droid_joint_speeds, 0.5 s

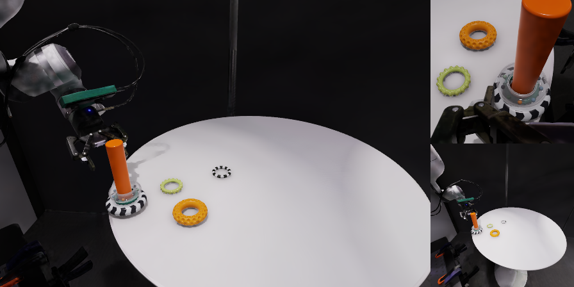R joints 26 28 15 -117 -43 100 -22, 428 167 112, 0 -79 -62, -100 -1 1, 88. Camera 186 -486 525, 60 63 -49, 72 -69 -1

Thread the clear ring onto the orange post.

[0.01, 0.01, -0.01, 0.01, 0.01, 0.00, -0.01, 0.00]
